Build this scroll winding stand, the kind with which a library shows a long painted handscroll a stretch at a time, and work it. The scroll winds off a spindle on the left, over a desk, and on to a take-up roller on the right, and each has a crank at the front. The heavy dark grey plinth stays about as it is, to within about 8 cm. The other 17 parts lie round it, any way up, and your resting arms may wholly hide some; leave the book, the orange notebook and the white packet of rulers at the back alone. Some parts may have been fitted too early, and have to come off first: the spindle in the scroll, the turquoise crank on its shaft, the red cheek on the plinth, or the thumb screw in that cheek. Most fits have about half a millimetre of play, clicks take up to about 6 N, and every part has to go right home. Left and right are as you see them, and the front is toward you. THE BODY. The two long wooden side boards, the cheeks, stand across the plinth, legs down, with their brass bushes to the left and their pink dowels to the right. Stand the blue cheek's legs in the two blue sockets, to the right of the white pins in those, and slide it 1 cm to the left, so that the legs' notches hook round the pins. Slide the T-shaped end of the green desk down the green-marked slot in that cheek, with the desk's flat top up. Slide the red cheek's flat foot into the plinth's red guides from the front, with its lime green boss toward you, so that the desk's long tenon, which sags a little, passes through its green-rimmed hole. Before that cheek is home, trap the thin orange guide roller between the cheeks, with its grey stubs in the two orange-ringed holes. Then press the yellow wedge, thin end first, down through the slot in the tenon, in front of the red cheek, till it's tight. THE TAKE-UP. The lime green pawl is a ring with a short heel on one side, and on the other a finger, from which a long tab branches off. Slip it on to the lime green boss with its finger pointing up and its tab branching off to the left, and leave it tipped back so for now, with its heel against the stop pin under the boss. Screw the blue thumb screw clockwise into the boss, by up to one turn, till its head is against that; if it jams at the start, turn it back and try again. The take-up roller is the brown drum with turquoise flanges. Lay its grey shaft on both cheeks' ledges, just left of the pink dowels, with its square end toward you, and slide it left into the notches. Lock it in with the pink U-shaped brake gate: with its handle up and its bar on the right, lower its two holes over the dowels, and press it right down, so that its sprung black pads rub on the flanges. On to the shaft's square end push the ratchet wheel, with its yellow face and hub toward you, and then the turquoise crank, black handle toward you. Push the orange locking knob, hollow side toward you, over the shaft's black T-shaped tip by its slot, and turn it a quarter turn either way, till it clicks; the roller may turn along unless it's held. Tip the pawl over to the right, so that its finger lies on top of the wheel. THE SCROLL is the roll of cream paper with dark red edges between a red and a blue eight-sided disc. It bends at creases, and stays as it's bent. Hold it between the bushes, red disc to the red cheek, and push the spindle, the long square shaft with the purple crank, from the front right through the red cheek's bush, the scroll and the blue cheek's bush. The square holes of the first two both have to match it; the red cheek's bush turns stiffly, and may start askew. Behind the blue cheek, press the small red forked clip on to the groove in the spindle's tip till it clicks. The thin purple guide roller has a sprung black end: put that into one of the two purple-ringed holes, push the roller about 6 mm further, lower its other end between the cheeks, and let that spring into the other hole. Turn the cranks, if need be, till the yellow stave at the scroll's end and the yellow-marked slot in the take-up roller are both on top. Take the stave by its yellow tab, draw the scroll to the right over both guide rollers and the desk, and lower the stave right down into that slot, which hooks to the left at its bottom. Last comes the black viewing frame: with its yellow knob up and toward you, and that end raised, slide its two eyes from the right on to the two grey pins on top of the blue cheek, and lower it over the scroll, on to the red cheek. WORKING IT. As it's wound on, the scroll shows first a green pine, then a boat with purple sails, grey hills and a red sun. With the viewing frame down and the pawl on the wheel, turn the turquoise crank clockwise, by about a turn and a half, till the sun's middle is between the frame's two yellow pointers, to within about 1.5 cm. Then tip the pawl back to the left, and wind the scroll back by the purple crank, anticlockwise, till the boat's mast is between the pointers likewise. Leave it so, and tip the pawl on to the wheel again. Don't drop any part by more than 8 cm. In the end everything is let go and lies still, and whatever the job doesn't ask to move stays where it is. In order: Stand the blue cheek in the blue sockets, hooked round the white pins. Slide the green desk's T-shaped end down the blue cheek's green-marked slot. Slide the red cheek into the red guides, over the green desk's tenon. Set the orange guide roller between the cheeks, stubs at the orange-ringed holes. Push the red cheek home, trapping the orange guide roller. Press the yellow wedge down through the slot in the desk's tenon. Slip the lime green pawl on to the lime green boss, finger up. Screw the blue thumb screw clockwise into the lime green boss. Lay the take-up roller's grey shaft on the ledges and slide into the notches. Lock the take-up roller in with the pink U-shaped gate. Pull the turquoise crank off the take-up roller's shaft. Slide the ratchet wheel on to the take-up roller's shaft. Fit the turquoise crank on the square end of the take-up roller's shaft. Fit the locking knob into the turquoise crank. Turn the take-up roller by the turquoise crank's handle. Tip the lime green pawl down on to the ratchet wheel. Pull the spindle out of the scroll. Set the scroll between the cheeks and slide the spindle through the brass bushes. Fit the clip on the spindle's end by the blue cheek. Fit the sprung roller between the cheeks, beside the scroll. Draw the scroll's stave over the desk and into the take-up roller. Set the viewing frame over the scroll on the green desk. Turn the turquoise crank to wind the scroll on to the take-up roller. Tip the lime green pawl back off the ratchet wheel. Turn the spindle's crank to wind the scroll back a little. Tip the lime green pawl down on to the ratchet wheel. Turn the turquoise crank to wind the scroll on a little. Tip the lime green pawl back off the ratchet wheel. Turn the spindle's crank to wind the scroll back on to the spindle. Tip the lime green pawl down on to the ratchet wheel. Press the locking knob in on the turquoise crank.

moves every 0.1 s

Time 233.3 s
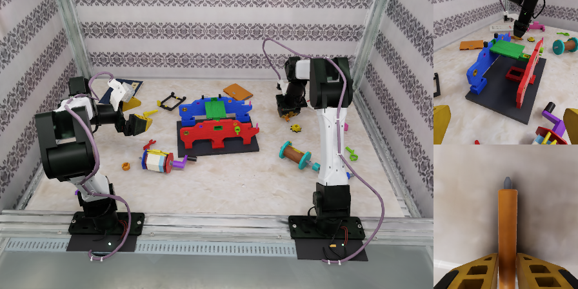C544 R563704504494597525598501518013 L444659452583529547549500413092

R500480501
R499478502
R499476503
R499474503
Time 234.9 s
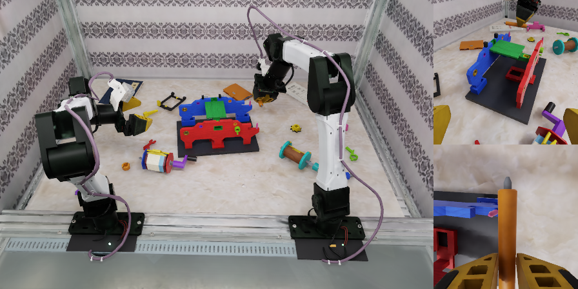C544 R533675489470593522595527516013 L444659452583529547549500413092

R466475475497505514490
R458472472498504516490
R465471480500503514490
R466471484502503514490
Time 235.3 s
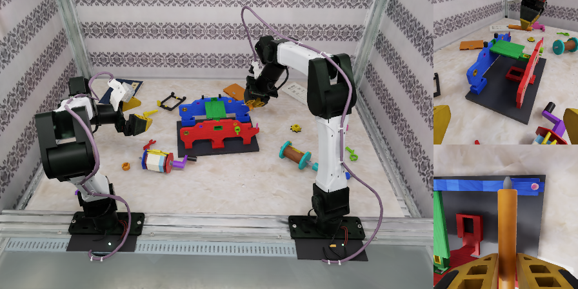C544 R524673481463591518593535513013 L444659452583529547549500413092

R469473488502504514490
R468475486502504514490
R468474487502503513490
R472473490503503513490
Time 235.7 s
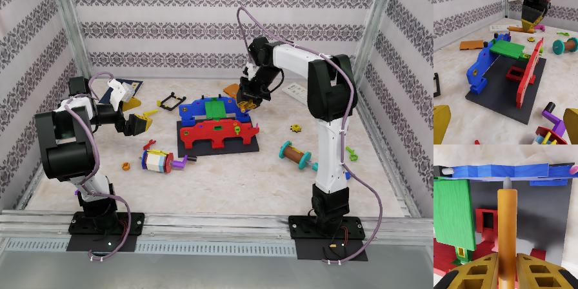C544 R517672477457589517590542510013 L444659452583529547549500413092

R479474494503503511490
R484481496503503509490
R487485497503502508490
R488488497503501508490
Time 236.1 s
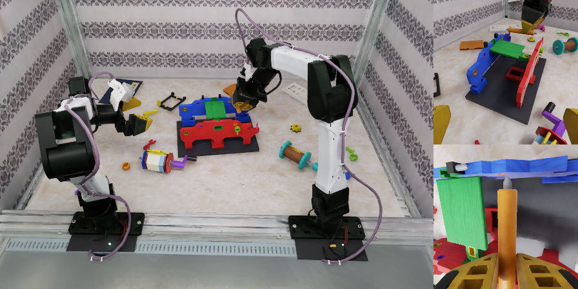C544 R514673476455588517589545508013 L444659452583529547549500413092

R489488497504501508490
R488486498505501508490
R488486498505501507490
R487482500505500507490
